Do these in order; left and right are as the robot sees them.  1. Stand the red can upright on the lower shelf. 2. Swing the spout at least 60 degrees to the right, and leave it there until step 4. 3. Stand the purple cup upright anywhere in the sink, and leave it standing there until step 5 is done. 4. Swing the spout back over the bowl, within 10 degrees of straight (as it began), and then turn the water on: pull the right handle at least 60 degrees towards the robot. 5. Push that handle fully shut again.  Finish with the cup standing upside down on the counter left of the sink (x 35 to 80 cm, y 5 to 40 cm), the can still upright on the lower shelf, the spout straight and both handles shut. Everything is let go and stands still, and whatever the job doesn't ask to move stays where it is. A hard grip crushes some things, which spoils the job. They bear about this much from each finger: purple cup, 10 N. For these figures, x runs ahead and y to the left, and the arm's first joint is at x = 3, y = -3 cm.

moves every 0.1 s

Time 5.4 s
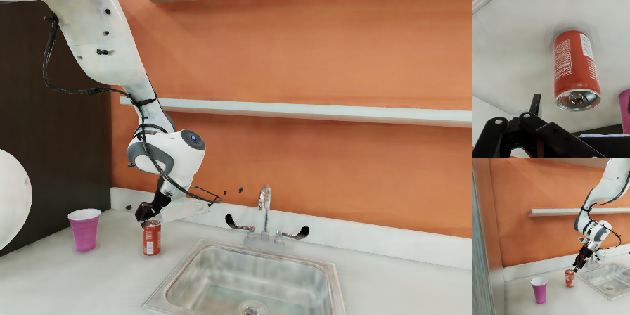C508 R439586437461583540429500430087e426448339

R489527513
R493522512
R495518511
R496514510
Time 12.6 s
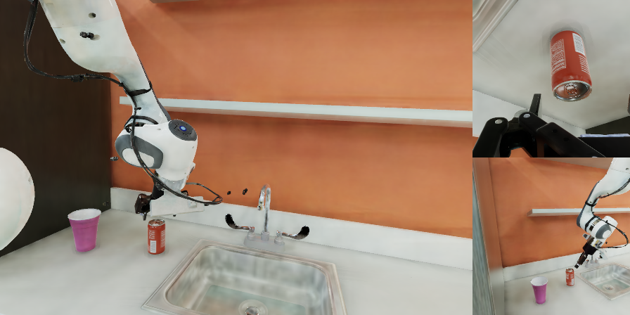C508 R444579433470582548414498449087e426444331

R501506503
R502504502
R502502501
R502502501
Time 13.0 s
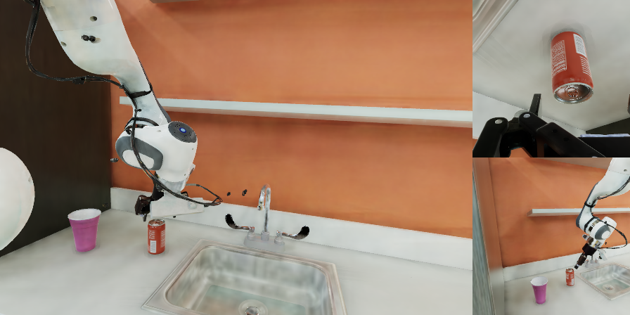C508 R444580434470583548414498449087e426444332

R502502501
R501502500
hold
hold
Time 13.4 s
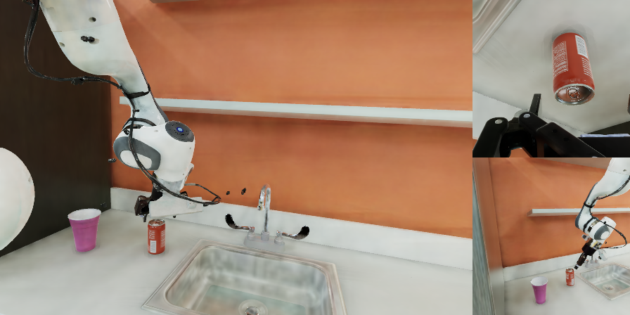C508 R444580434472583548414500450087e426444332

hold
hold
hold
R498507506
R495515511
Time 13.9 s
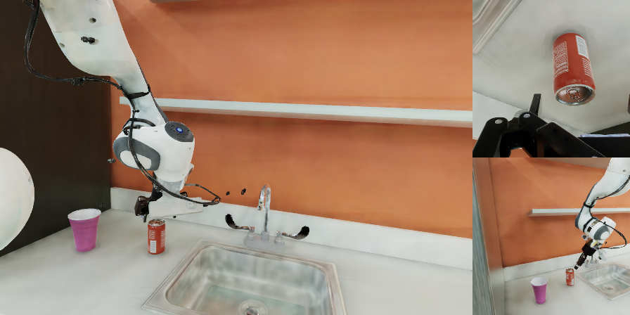C508 R443581434472583548413500450087e425445333

R491525518
R489532522
R492530520
R494528519
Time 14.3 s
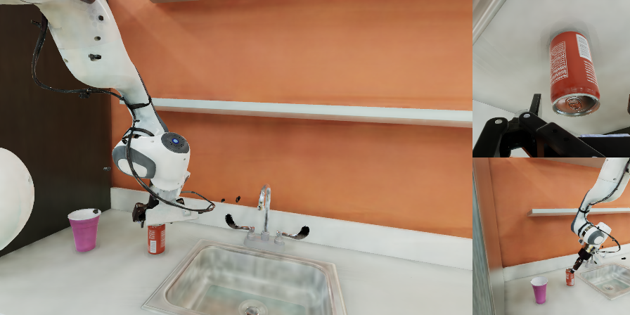C508 R440588439472583548413500450087e424449341

R496523517
R497519515
R498515513
R499511510
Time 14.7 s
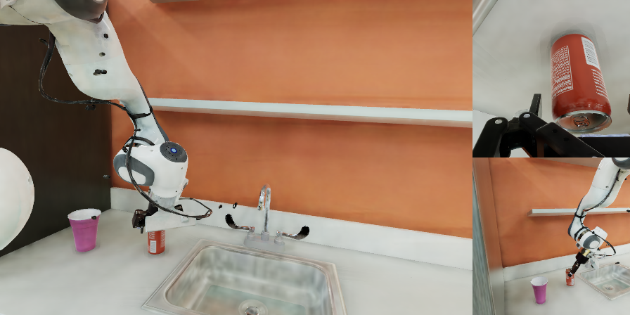C508 R438594442472584547413500450087e422453347

R499509509
R499507508
R499507507
R499507507
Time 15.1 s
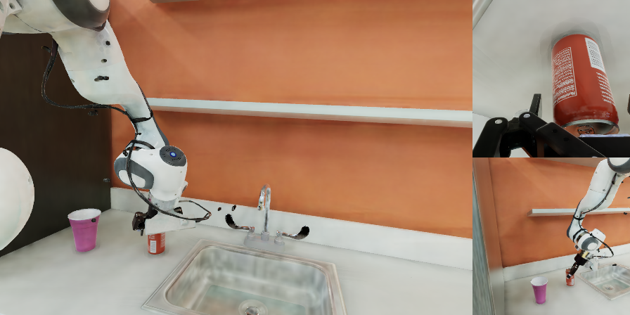C508 R438597444472584548413500450087e422455349

R499507507
R500505505
R500502504
R501500503
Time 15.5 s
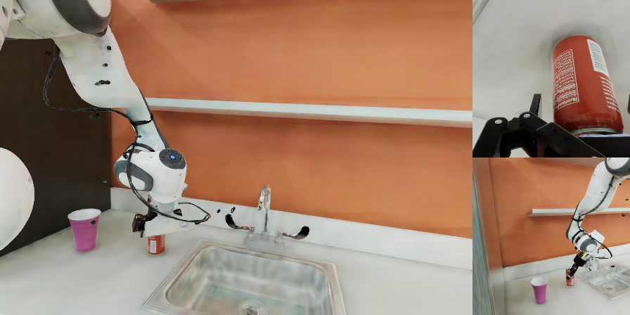C508 R437599445472584547413500450087e422457351

R501499502
R501498502
R501498502
R501499501
hold
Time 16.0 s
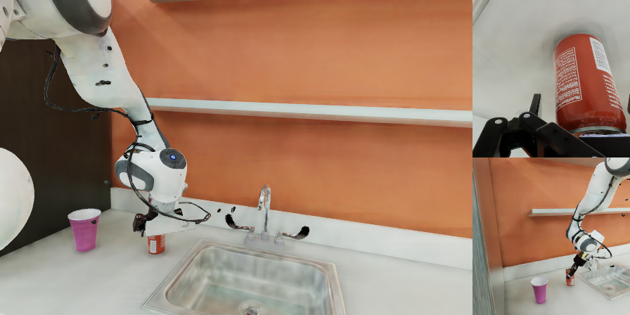C508 R437598446472583548413500450087e422457351

hold
hold
hold
R499500500500500500460
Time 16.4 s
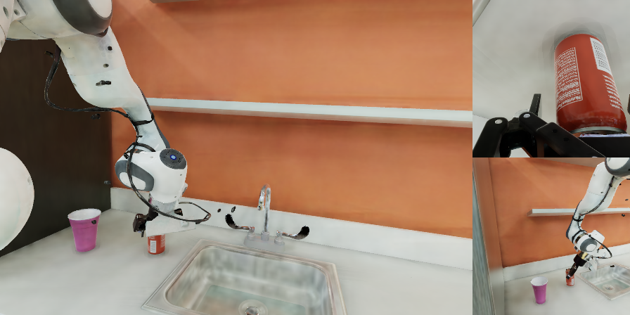C508 R437598446472583548414500450086e422457351

R500499500500500500460
R500499500500500500460
R500499500500500500460
R500499500500500500460
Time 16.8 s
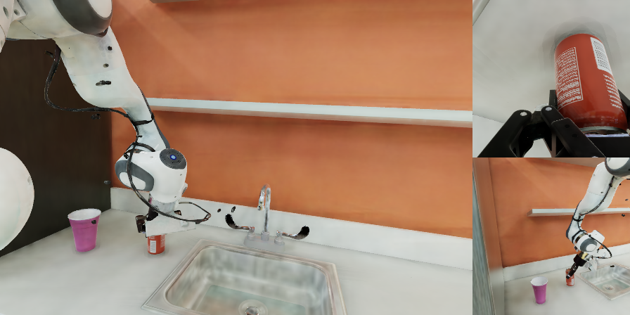C508 R437598446472583548414500450058e422457351

R500500500500500500460
R500500500500500500460
R500500500500500500460
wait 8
R500487500
R500475500
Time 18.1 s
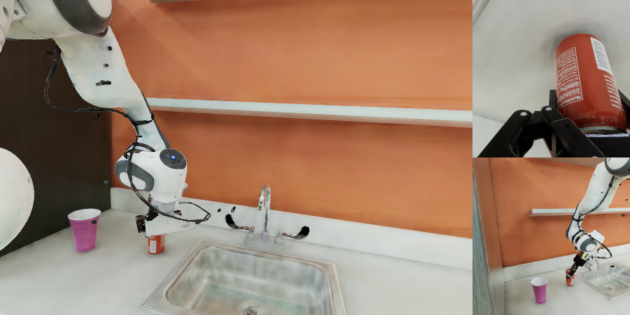C508 R437598446472583548414500450058e422456350

R503453499500501500490
R505433497500503501490
R509418492500505501490
R510411486500507501490
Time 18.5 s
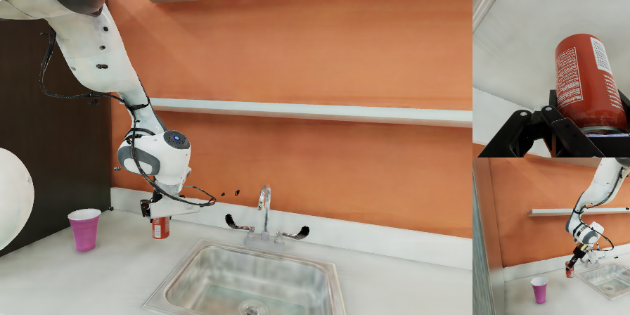C508 R441583448474583549413502451058e423451342

R512411480500509502490
R513414477499510502490
R515417475499511502490
R516420475499511502490
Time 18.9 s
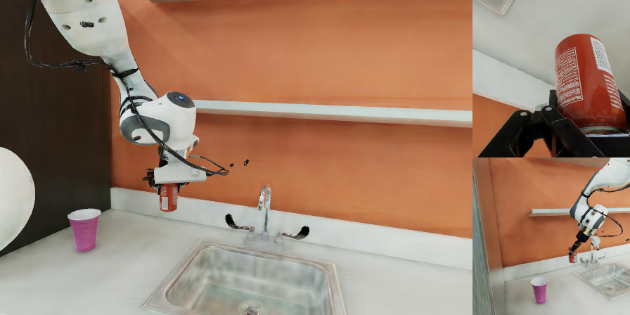C508 R448559446479583551409502459058e426442325

R516421476499511502490
R516422477499511502490
R517423477499512503490
R518424476499511504490
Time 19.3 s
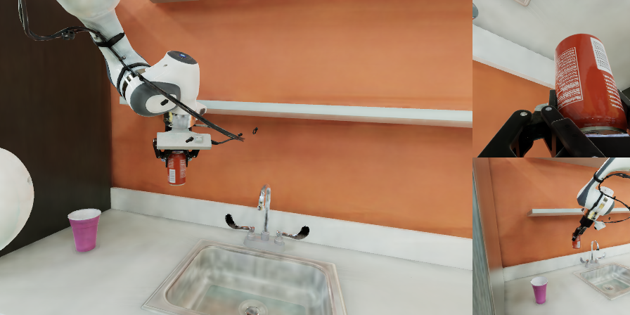C508 R455535444485583554405503470058e430437308

R519425476499511503490
R519425477498511503490
R519424480498511502490
R520424482498512502490
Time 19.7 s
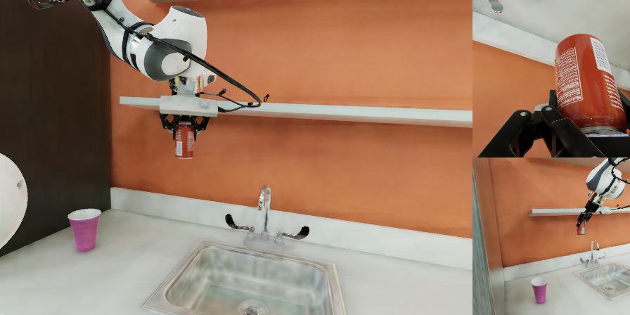C508 R461516439489582556402502478058e431436295

R522425484497512501490
R524427484497512501490
R525427485497512501490
R526428486497513500490
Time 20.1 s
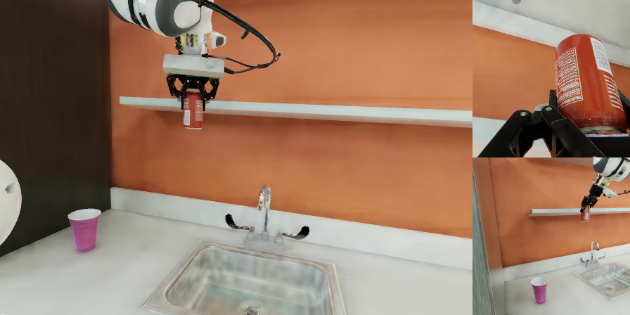C508 R469490436494581558401500489058e429437288

R526428486496513500490
R527428487496513500490
R525435488496512500490
R524442490496512500490
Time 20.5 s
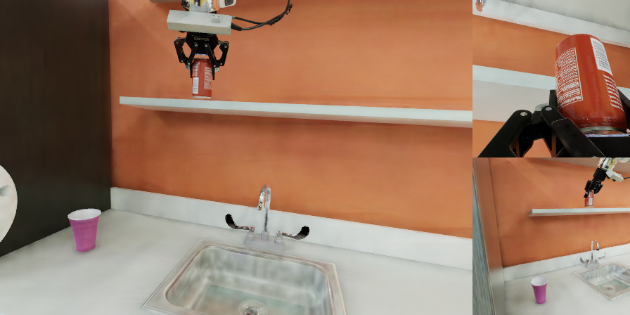C508 R475469432499581559400500498058e428437286

R518463493496509500490
R513482497496507500490
R509496500495506499490
R508502501495505499490
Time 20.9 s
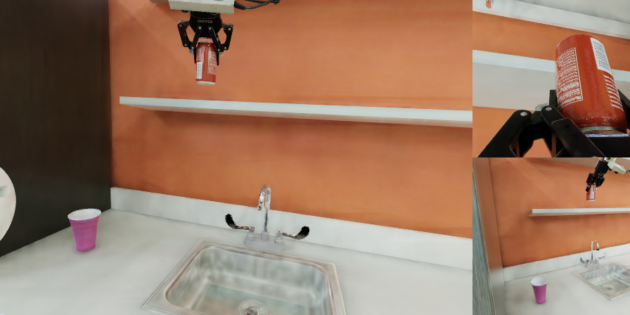C508 R478461431500581559400499501058e428437287

R507503500495505499490
R507501498496504499490
R505500498497503500490
R503499498
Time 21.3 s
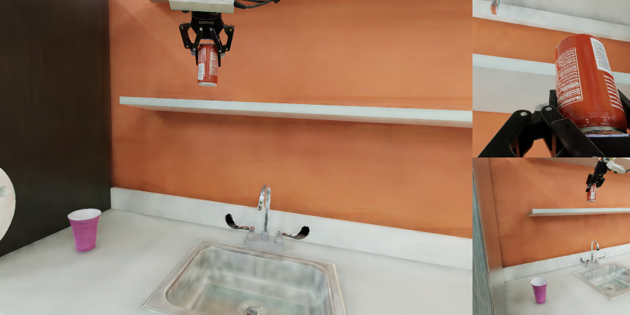C508 R479462431502583556400500504058e428437289

R502499499
hold
hold
hold
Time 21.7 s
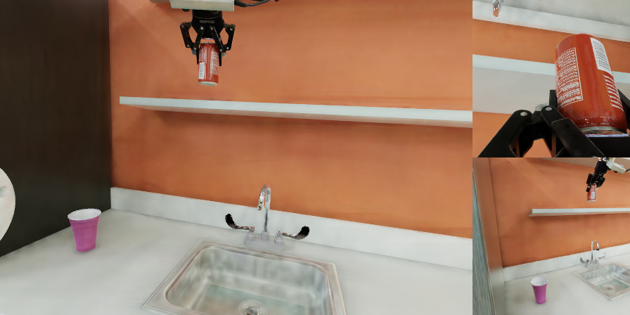C508 R479462431503583555400500505058e428437290

hold
R503501509
R506501519
R511502532499500500490
R515502543
R516502543
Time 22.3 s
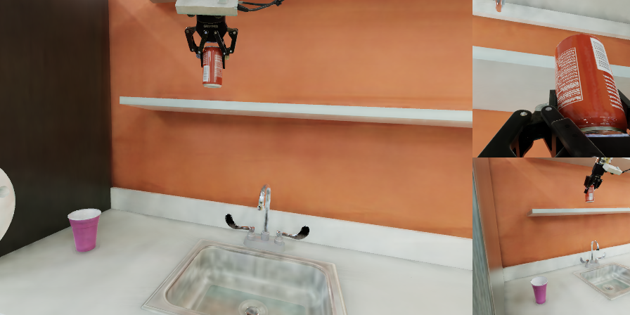C508 R482463436504584554400501506058e429436295

R516501547
R516500549499499502490
R515498548500498502490
R516497550500498502490
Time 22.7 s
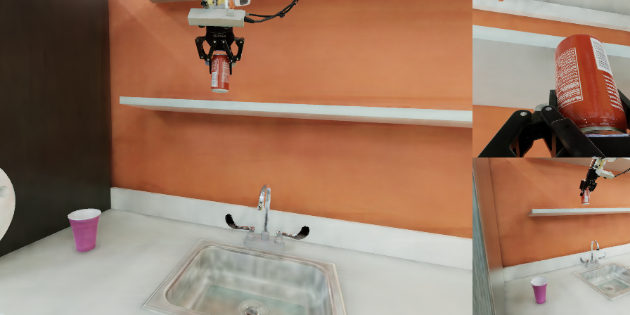C508 R487465450505585552400501508058e432438311

R516497550500497502490
R515497544500497501490
R514499540500496501490
R512501534501496500490
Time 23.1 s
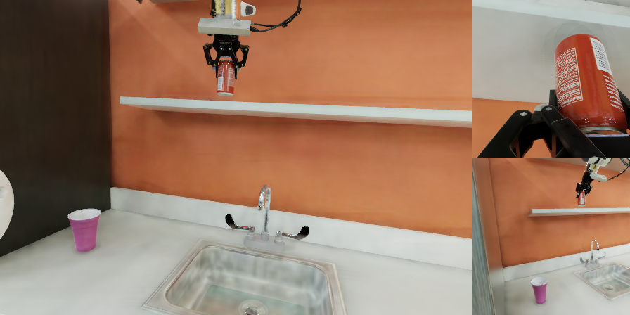C508 R490466460504586551400500508058e435442324

R509501528501496500490
R507503521502497500490
R504503515502497501490
R502503510502497501490
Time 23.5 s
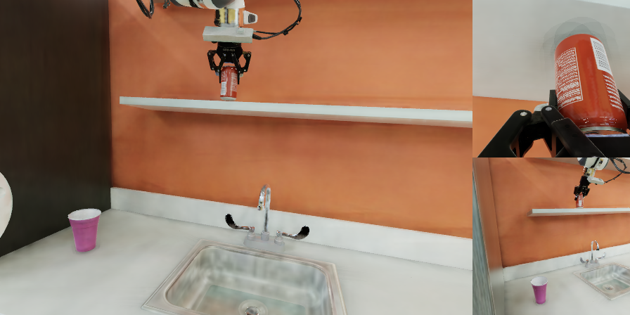C508 R493469467504587550400500508058e437445332

R502502507502497501490
R501502506503496501490
R500503505503496501490
R500504504503497501490
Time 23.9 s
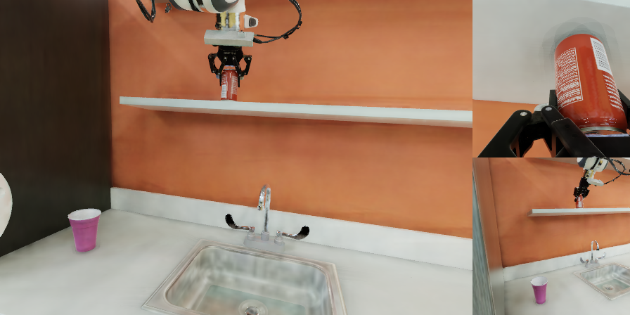C508 R493471468504587549400500508058e437446333

R500504504503497500490
R500502503504497500490
R500502503504497500490
R500502503503497501490
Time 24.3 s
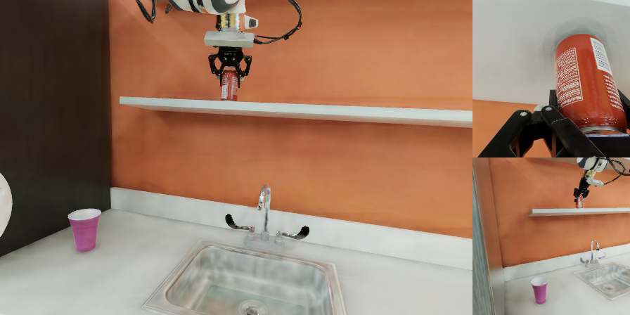C508 R494471468504587549400500508058e437446333

R499502502503497501490
R499502502503497501490
R499502502503498500490
R499502501
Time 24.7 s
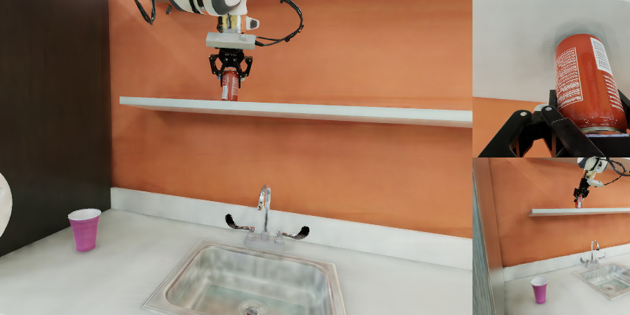C508 R494471469503586551400500506058e437446333

R498502499
R497502497
R497502497
R497502497499500501530
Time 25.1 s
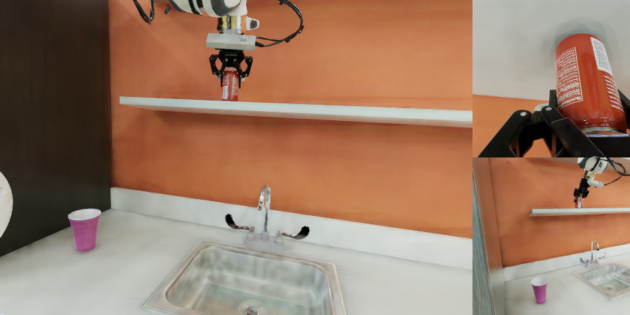C508 R494471469503585553400500506058e437446332

R497502497499500501530
R498502498499500501530
R498500499499500501522
R499496499500500500513
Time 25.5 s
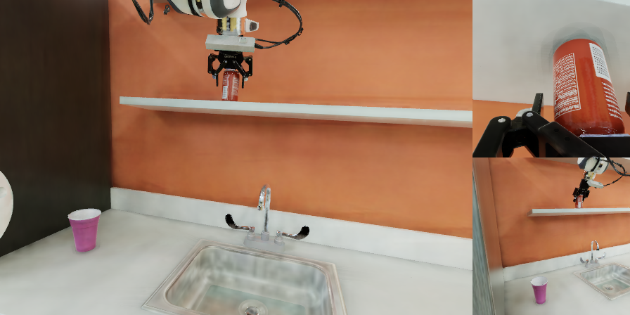C508 R493473469502586552400499506085e437445332

R500496499
R500496500
R500498500
hold
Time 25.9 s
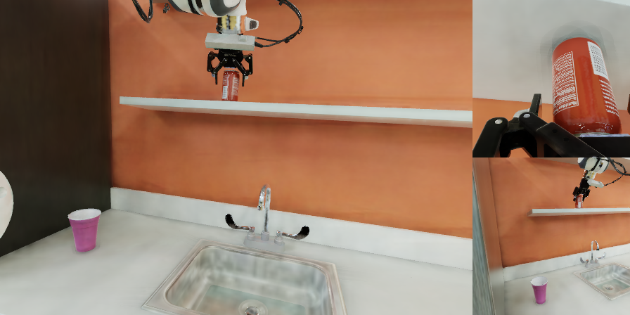C508 R493472468502585552400499505087e437445331

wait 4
R501493494
R500486487
R500485472
R499486460
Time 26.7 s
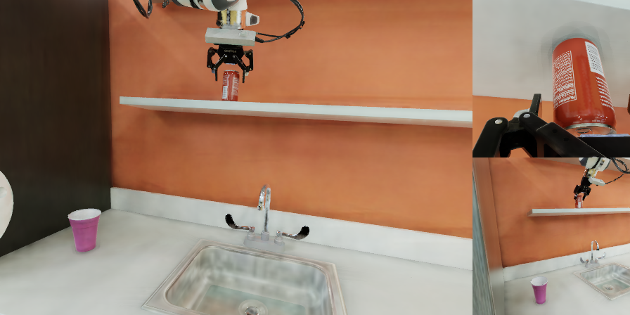C508 R493469466502585552400499505087e437445330

R498491455
R498499448
R498504445
R498508443
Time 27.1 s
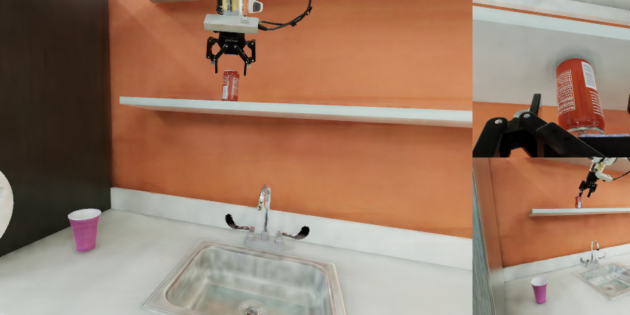C508 R494465455501585552400498506087e435440320

R498508454
R500513456
R503518456501498497500
R506523454502498497500
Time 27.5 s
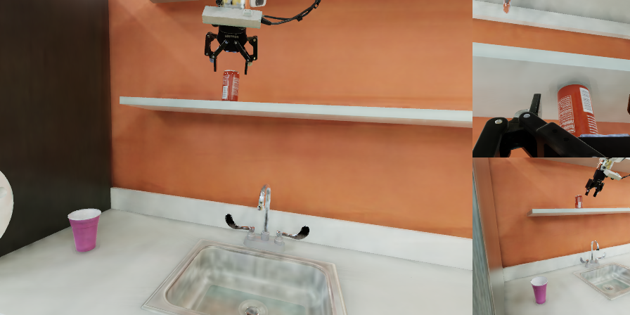C508 R494467440500586552400496505087e433437307

R505520463502498497500
R507528471503498496500
R509536479505497496500
R512545484506496496500
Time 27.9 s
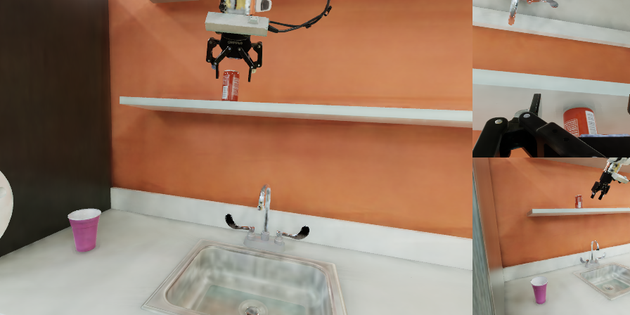C508 R497475432499584553400497503087e432437298

R510538488506496497500
R509538491507496498500
R509538493508495498500
R510542494508495498500
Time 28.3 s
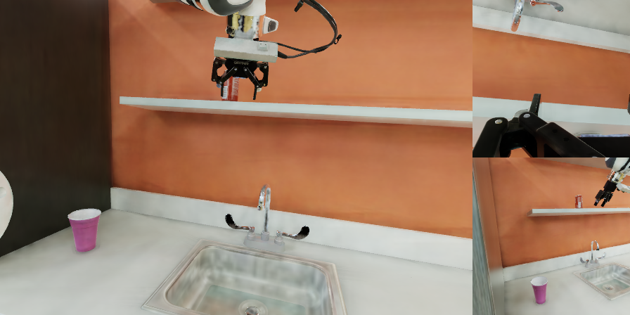C508 R501487430497582557400497499087e432437296

R508535495507496498500
R508536497507496498500
R509537499508495498500
R511542500508495498500
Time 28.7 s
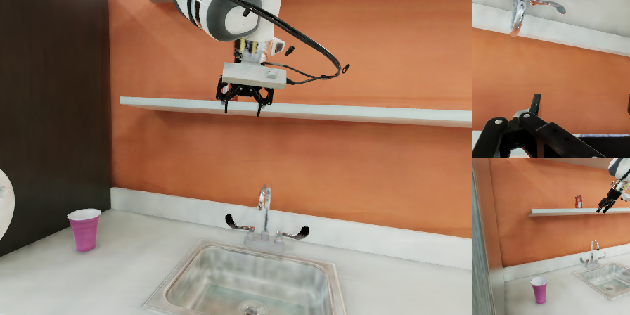C508 R504496428494579561400497495087e433437295

R511536500506497497500
R514538502506497497500
R515539504506497497500
R518544505506497497500
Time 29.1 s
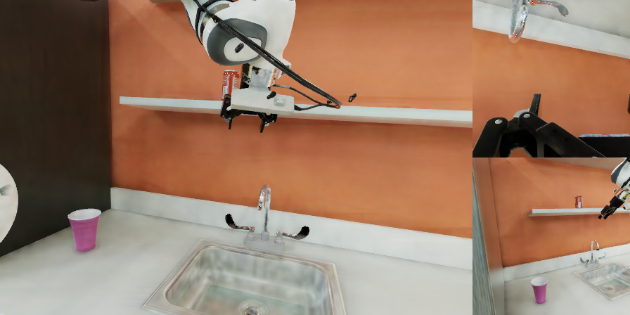C508 R507507427491574566401496490087e435437297

R517538504504498496500
R519539506504499496500
R520540507504499496500
R523545508504499496500
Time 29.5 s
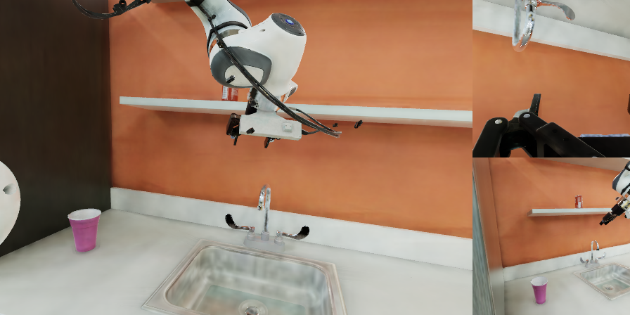C508 R512519428489570571401497487087e437438305

R520539506502499496500
R522540508502499497500
R523539510502498498500
R526542512503498498500
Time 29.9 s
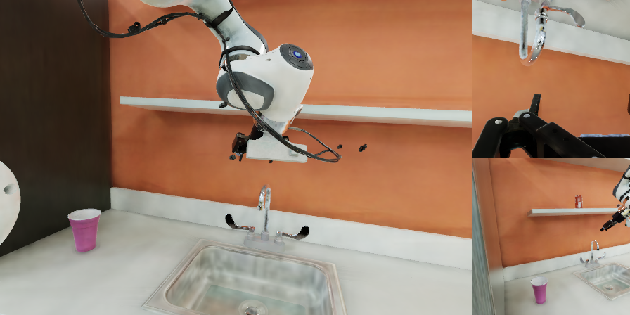C508 R515529430488568573401498486087e438439313

R524537509501499498500
R526540509501499498500
R527542510501499498500
R529546511502498498500
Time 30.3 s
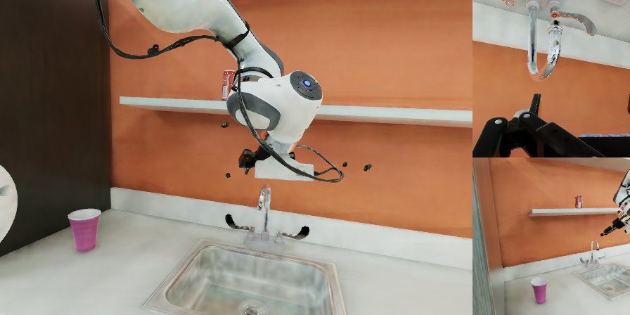C508 R521540432487565575401499485087e441444325

R525540509
R522542514501499499500
R518543520
R515540521501499499500
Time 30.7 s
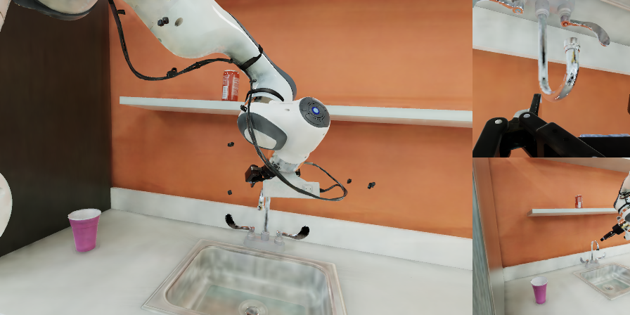C508 R526550436487563576401499483087e445449336

R511542527
R508542531
R506536528
R510534528
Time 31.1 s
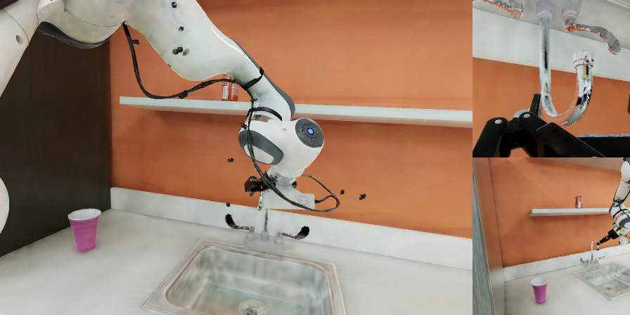C508 R525559445486563576402500482087e447456344

R515533527
R528525519
R538520510
R545514502
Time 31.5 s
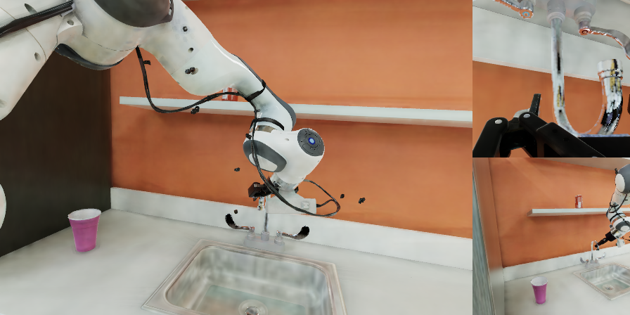C508 R531564450486563576402501481087e450462350

R548510498
R547510499
R549509502
R538510504498502501500
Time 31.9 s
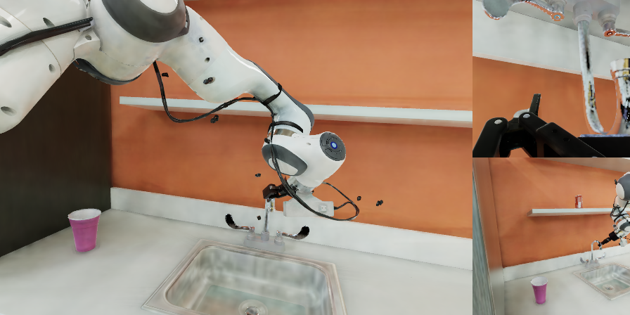C508 R542564450486562578402502481087e456468352

R534511507498502501500
R529512508497502502500
R527512509497502502500
R525511507497502502500
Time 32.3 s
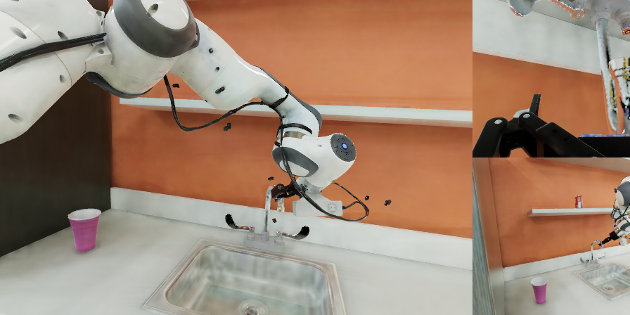C508 R547564452486561578402502481087e460472354

R523511506497502502500
R520511505497502502500
R519510504497502502500
R518510504497502502500
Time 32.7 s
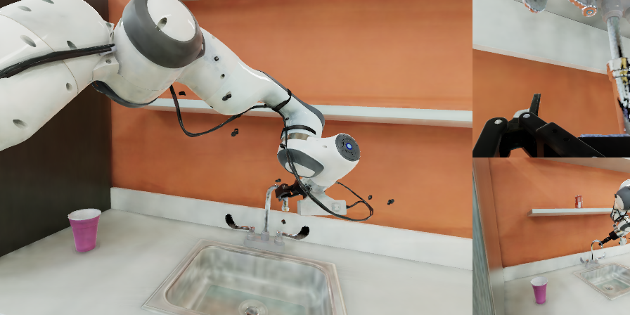C508 R551564455486562577402502481087e462476355

R518510504497502502500
R517510503498502502500
R515510501498502502500
R512510499498502502500
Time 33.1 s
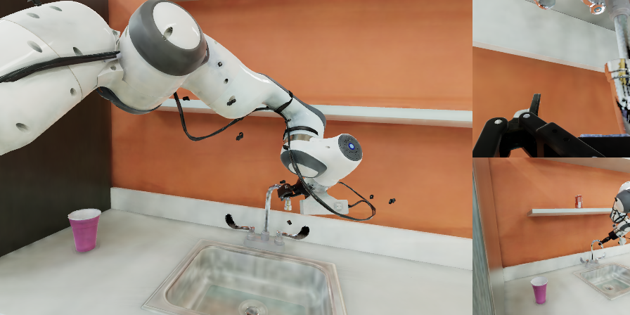C508 R553564456486562577402502481087e464478356

R511509497498502502500
R510509496497503502500
R509509496497503502500
R509508496498502501500
